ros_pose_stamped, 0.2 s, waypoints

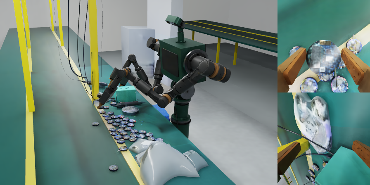R 353 -428 82, 55 0 -83, -83 2 -55, 72. L 542 -66 97, 44 -33 -84, -59 -81 0, 45. Camera 921 1670 832, -33 -88 -34, -94 35 0
right_pose: {position: {x: 0.3526, y: -0.4280, z: 0.0816}, orientation: {x: -0.671, y: 0.683, z: -0.204, w: 0.206}}
right_gripper: {position: 0.0719}
left_pose: {position: {x: 0.5422, y: -0.0664, z: 0.0973}, orientation: {x: 0.910, y: -0.298, z: 0.272, w: 0.090}}
left_gripper: {position: 0.0445}

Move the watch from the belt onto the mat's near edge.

right_pose: {position: {x: 0.3517, y: -0.4300, z: 0.0817}, orientation: {x: -0.671, y: 0.683, z: -0.204, w: 0.206}}
right_gripper: {position: 0.0709}
left_pose: {position: {x: 0.5352, y: -0.0663, z: 0.1001}, orientation: {x: 0.910, y: -0.302, z: 0.269, w: 0.096}}
left_gripper: {position: 0.0407}
